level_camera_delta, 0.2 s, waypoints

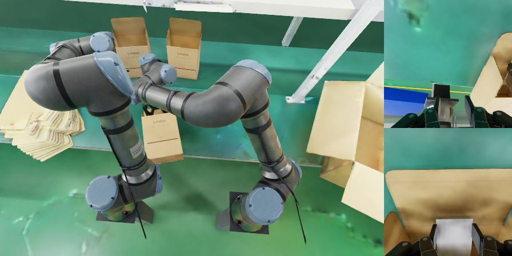R -146 933 548, 10 88 -46, 98 -1 19, 54. L -325 838 560, 13 71 -69, 98 0 19, 40. Camera 955, 2 88 47, 100 -2 0

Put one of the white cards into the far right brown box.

R500499499500500500509 L499500499500500500500
